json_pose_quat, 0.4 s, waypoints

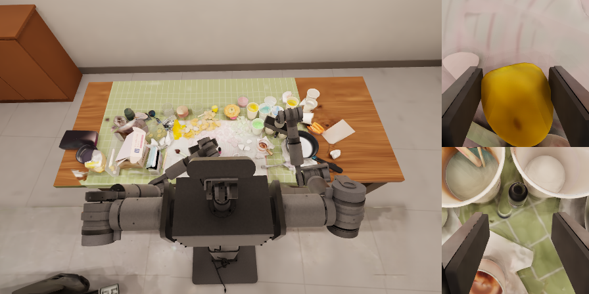R 543 -324 114, 33 -17 -93, -47 -88 0, 35. L 455 113 51, 32 13 -94, 38 -93 0, 37. Camera -170 -6 1255, 48 1 -88, -2 -100 -2
{"right": {"position": [0.543, -0.324, 0.114], "rotation": [0.045, 0.953, -0.237, 0.184], "gripper": 0.035}, "left": {"position": [0.455, 0.113, 0.051], "rotation": [0.033, -0.966, -0.189, -0.172], "gripper": 0.037}}

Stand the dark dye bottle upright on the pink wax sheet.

{"right": {"position": [0.545, -0.324, 0.102], "rotation": [0.058, 0.940, -0.279, 0.186], "gripper": 0.028}, "left": {"position": [0.454, 0.111, 0.051], "gripper": 0.031}}
